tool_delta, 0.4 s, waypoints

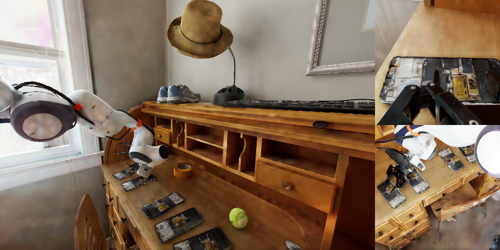R -338 439 878, -68 51 53, 61 0 79, 58. Camera 638, 0 19 98, 100 0 0

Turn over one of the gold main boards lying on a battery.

R492499506499502500499
